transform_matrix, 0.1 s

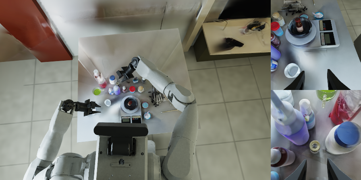R 595 63 82, -36 57 -74, 84 55 2, 31. L 339 192 188, 2 -79 -62, -100 -2 -1, 34. Camera 80 -46 1426, 31 0 -95, 2 -100 0
right matrix: -0.413 0.837 -0.358 0.595 0.613 0.547 0.571 0.063 0.674 0.016 -0.739 0.082; gripper: 0.031
left matrix: 0.003 -1.000 0.020 0.339 -0.618 -0.017 -0.786 0.192 0.786 -0.010 -0.618 0.188; gripper: 0.034

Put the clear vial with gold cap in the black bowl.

right matrix: -0.415 0.836 -0.358 0.592 0.615 0.548 0.567 0.065 0.670 0.015 -0.742 0.079; gripper: 0.033
left matrix: 0.002 -1.000 0.020 0.338 -0.618 -0.017 -0.786 0.190 0.786 -0.011 -0.618 0.187; gripper: 0.033
